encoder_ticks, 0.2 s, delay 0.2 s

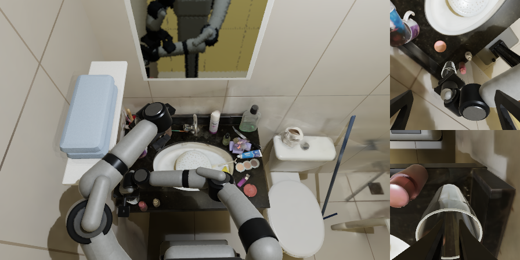R joints -58 -20 -80 -72 -30 -4 -77, 294 288 93, -2 8 -100, 2 100 8, 16. L joints -122 36 -88 -82 50 81 -73, 402 155 411, 0 -2 -100, -69 -72 1, 89. Camera -4 27 1196, 49 -3 -87, -3 -100 1
1390,1818,1134,1230,1704,2005,1170,16,666,2456,1046,1114,2618,2966,1222,89

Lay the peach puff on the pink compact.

1384,1822,1141,1220,1707,2003,1163,17,667,2460,1045,1112,2618,2964,1224,89
